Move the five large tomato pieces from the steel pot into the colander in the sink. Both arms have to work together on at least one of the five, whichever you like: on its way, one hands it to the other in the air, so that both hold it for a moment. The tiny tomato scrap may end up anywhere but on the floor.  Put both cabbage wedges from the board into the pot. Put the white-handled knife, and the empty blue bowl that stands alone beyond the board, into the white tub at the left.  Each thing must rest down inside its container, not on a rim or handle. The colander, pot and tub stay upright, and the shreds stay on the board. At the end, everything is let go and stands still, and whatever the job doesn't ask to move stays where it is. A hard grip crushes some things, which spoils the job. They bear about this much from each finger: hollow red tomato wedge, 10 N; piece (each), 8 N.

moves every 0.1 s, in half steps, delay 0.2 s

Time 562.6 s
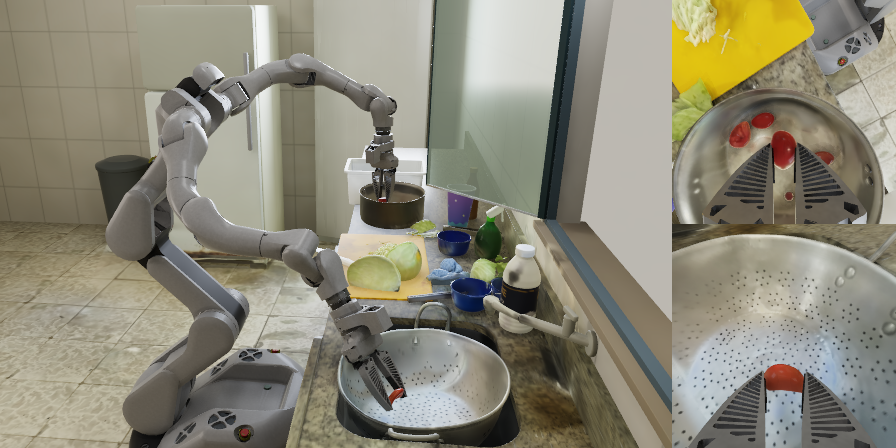C520 R537710524548578461439499421049e426629598 L545666775504600494417507555028e469543796

R512522477500504498500 L499482492494496501500e499486490
R510520477 L507478487496496498500
R511516485 L505482489496496500500
R509512487 L502488496
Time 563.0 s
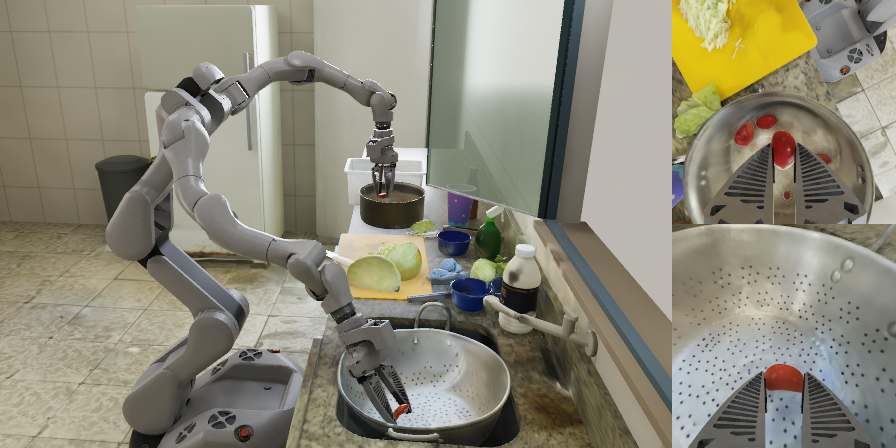C520 R538715520548578460437499422049e432628600 L545663774504600491415508553028e468542796

R509508489500502498500 L502490496496498500500
R507506491 L499494494
R507508493 L500494496e501488488
R505508493 L499492494498498500500e502486484
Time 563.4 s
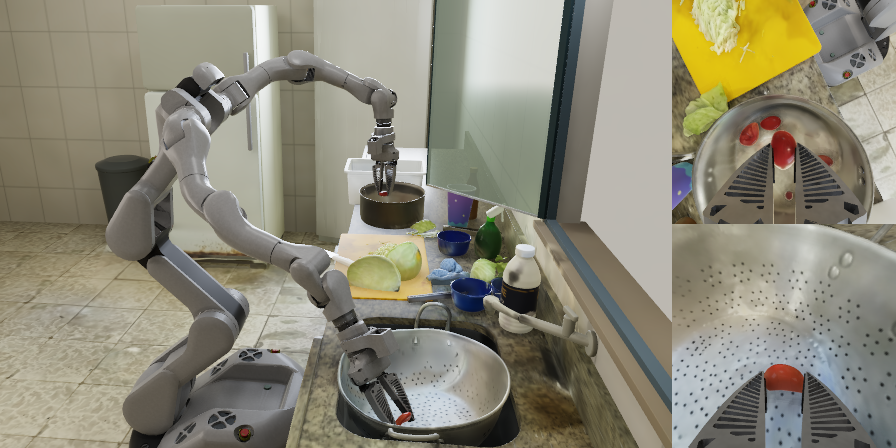C520 R539717518548578460436499423049e437626602 L545661774503599489414508550028e468540795

R507506493 L505486491
R505506493500502500500 L505488493498500498500
R506502497 L502496496
R506498501
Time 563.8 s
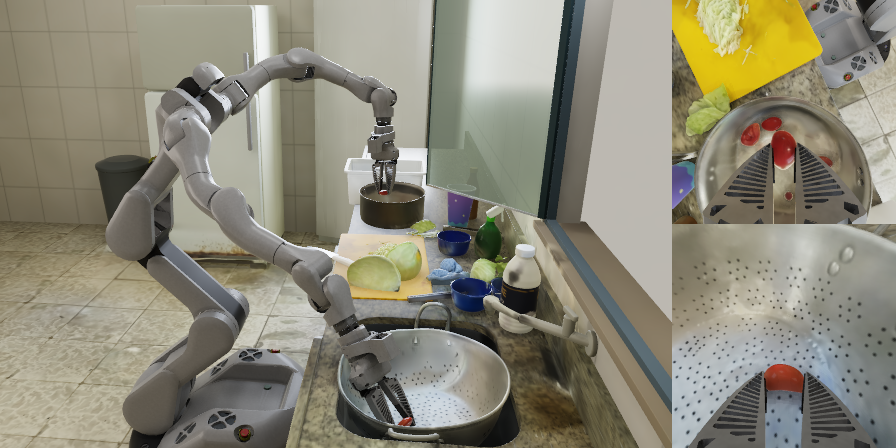C520 R539719516548578459436499423049e441625604 L545660773503599488414509550028e468539794

R504498502
hold
hold
hold
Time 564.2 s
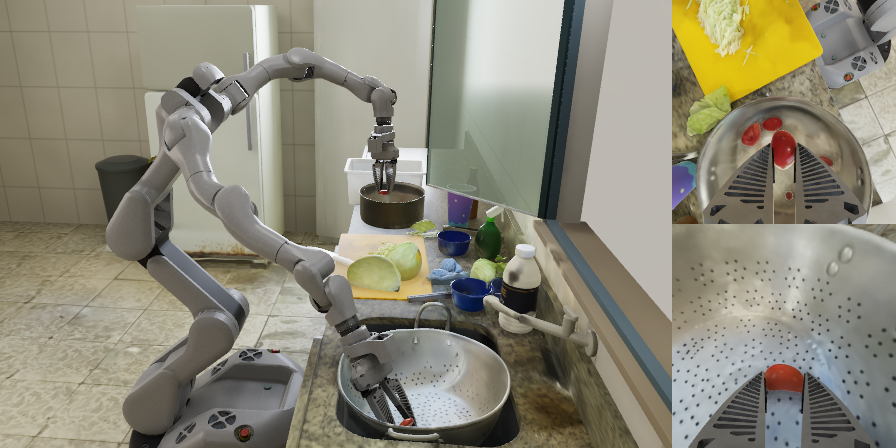C520 R540719516548578459435499424049e442624605 L545660773503599488414509550028e468539795

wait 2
R500500502500500500532
R500500500500500500532
R498502500500500500519
R496502498
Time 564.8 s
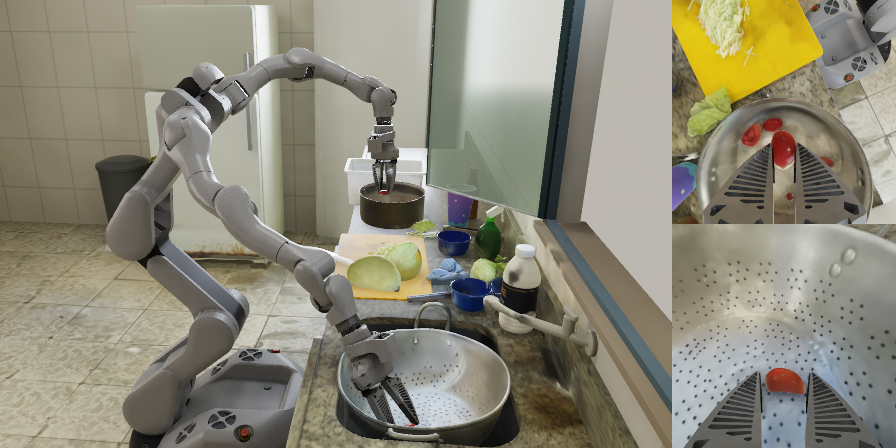C520 R541719516548578459436499423077e442624605 L545660772503599488414509550028e468539795

hold
hold
hold
R491474507 L497492486494496503500
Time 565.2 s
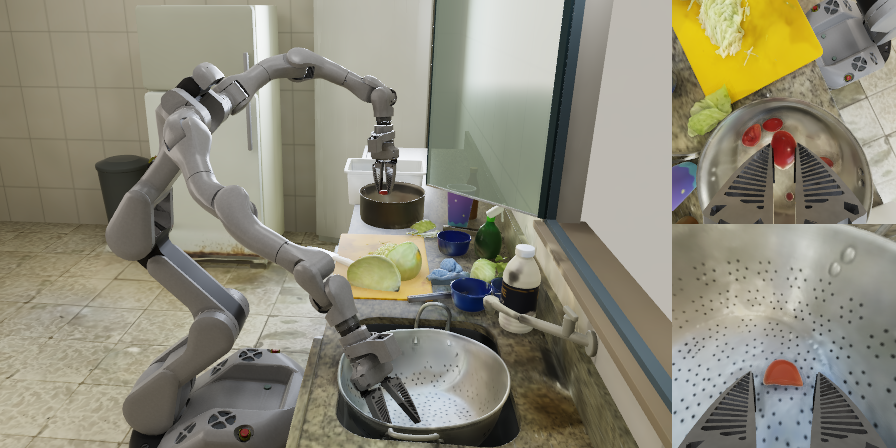C520 R540719516548578459436499423079e439625603 L545660772503599488414509550028e468539795

R483446514 L495486474490494505500
R472440519496492500500 L493484473490492505500
R472444521494488499500 L491488473490492505500
R472444521494486497500 L489486469491492507500
R477466514496488498500 L492490479494494505500e503490486
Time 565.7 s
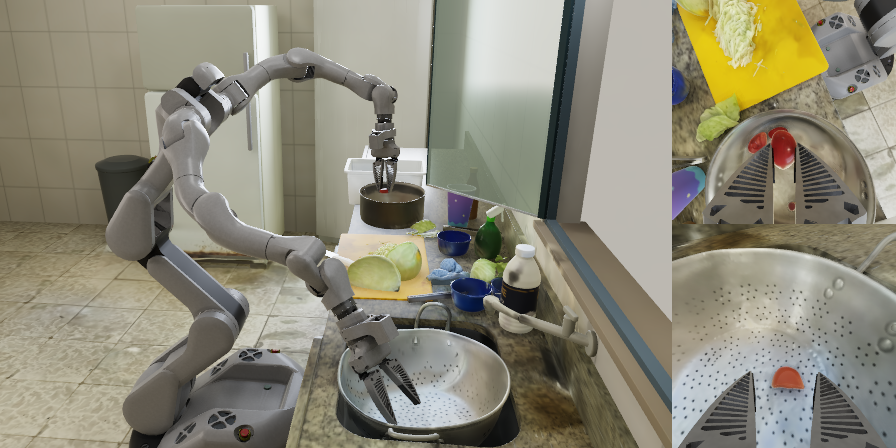C520 R539703520553575460439501421079e426627596 L544656765502598479411511544028e468539794

R480466516496488498500 L494492481494494505500e505490485
R485450526495484494500 L497484470492494505500
R485440528493482493500 L493484467490494505500
R484466522496488498500e456498486 L492494481494494505500
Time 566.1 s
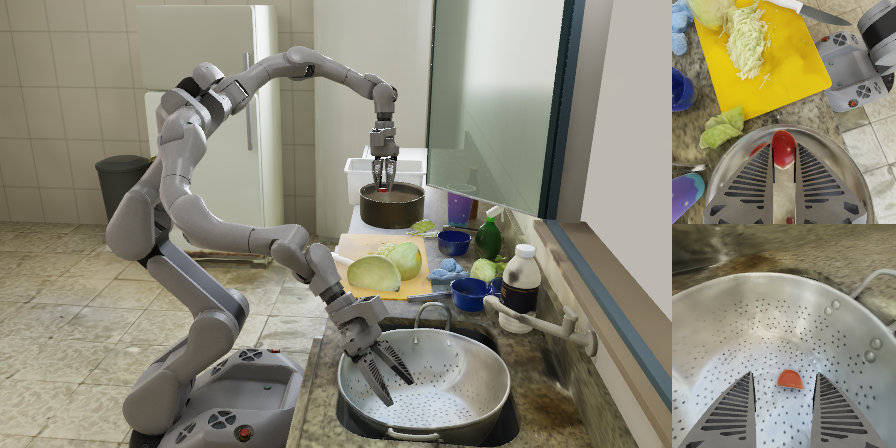C520 R537693523559571462445502417079e415627592 L543653760500596474409511540028e468538793

R489466525494486497500e459496490 L490496479494494505500
R492454535493482493500 L489492471493494507500
R490448539491480491500 L488490465491492507500e503494490
R491470529494486497500 L490496479495494507500e503494488
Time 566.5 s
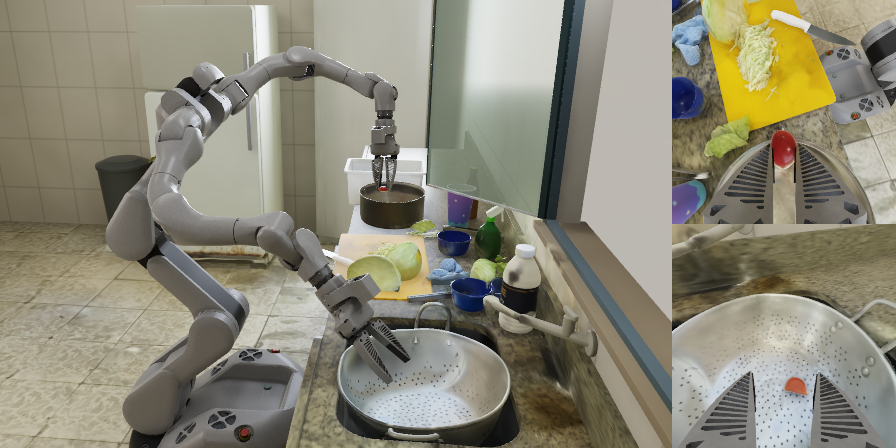C520 R536680528568565466455500411079e404625588 L542651754498594467407510534028e468538793

R496476539493482495500 L493494475494494505500
R505460550491476489500 L490490463491492507500
R503468548491478489500 L488492463491494507500
R502484556489476489500 L486494461489492509500
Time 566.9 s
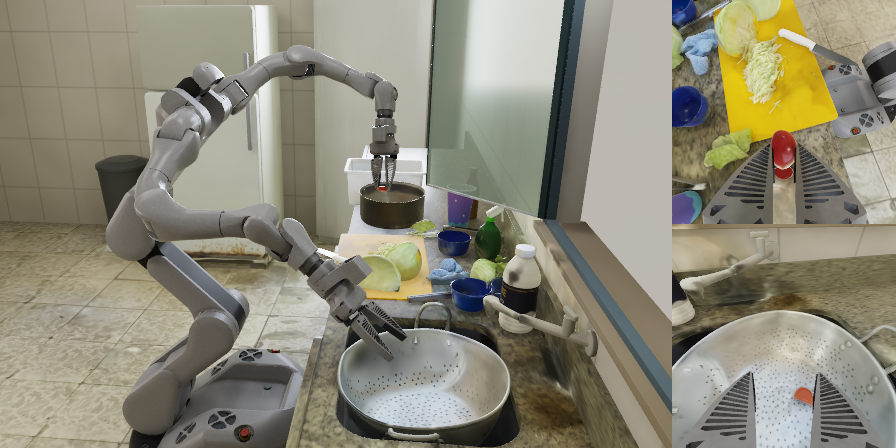C520 R537672534575559471465498406079e396624586 L541649748497592462405509529028e468537792

R509482565486472485500 L483496453487490511500
R505494554491480491500 L485500467491494509500
R503494554493480491500 L485500467491494509500
R509482565488474485500 L484496457489492511500
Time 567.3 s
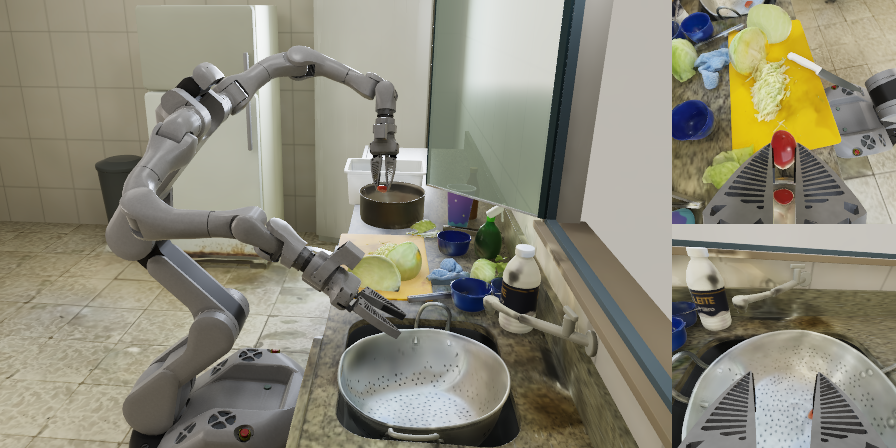C520 R539667546584550480481493402079e386623587 L540646740495588453403507523028e468538792

R503490554491480489500 L484500465491494509500
R502494554491480489500 L484500465491494509500
R505484566488474485500 L485496455489492511500e505502493
R500490556491480489500 L488500465491492509500
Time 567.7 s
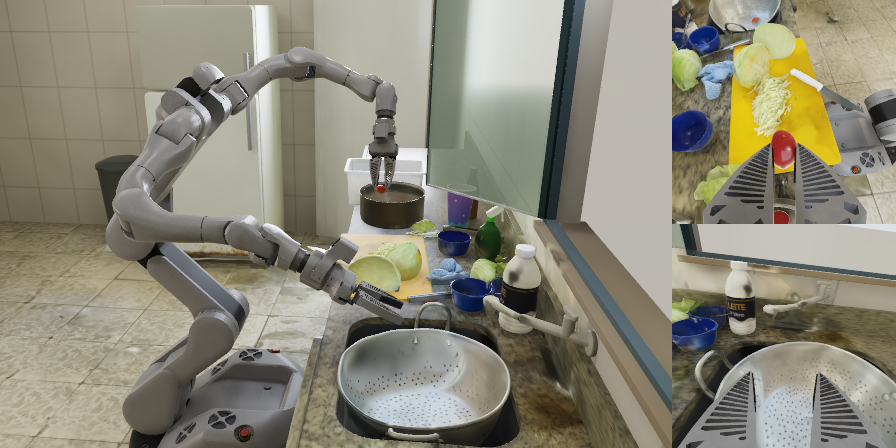C520 R541663557591540490496486401079e381624588 L538644731493584446402503518028e469539792

R496494557491480489500 L487502467491494509500
R497490571488474485500e480516516 L484498459489492511500
R496494561491478489500 L486500465491494509500
R494492557491480489500 L489500467491494511500
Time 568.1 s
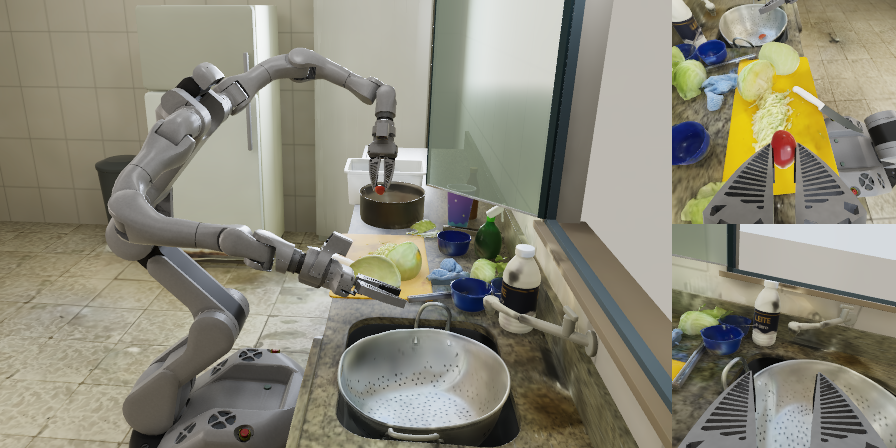C520 R541660568595532501508479403079e377625589 L537642724491579440401499513028e470539792

R491486567489476487500 L488498459489492511500
R490492559491480489500 L489500467491494511500
R490492557491480489500 L486500465491496511500
R487488568489476487500 L486498461489494511500
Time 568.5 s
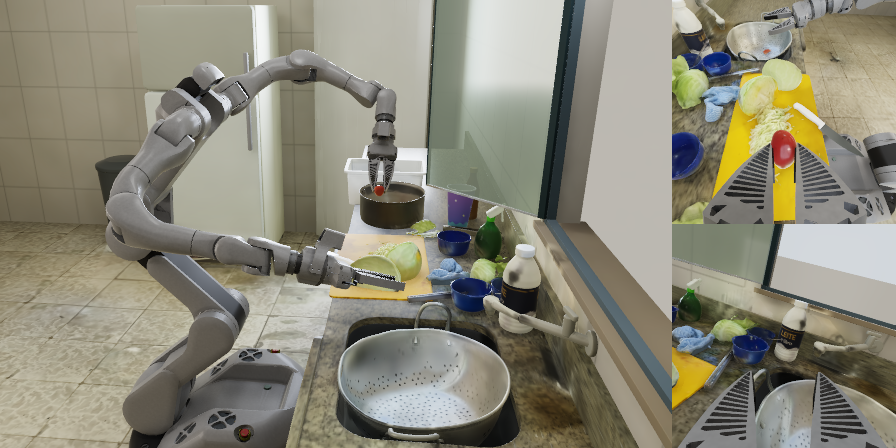C520 R540656579596524512519472406079e375627591 L536641717490574433401494509028e470541792

R488488560489478489500 L487500467491494511500
R486488560489480487500 L486500465491494511500
R485486568486476485500 L488498459491494511500
R488486560489478487500 L486500463491496511500
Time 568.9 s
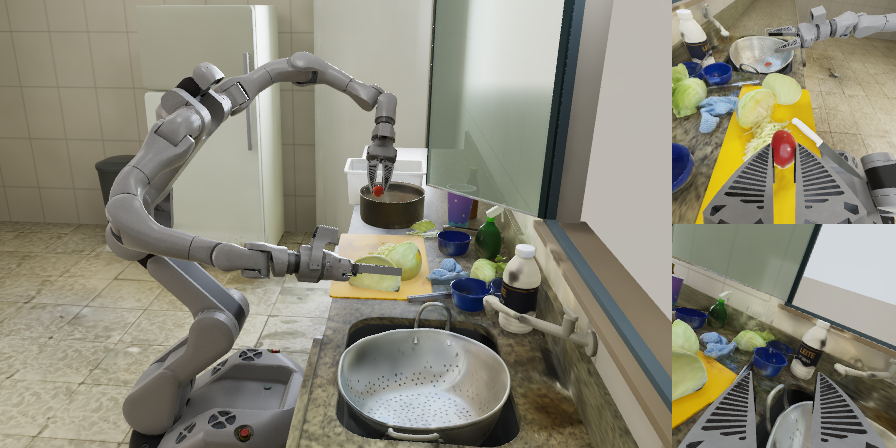C520 R538653593595516527531461414079e374628592 L535639709488567427401488504028e472543791

R488482558489480487500 L486502463491496511500
R485480568487478487500 L486500461489494513500
R484482562489478489500 L486500465491494511500
R484482562489478487500e513516509 L484502463491494511500
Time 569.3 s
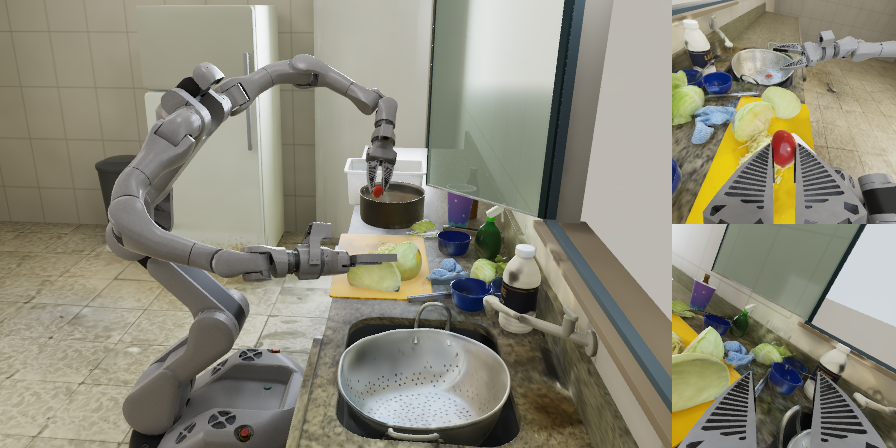C520 R535649605591510540539451422079e375630593 L534637701488560421402481501028e473545791

R483480566486476485500e517518510 L486498459491494513500
R484480560491480487500 L486500465491496511500
R484480560488480485500 L486502463491496511500e506522503
R481484568486476485500 L486500457489496513500
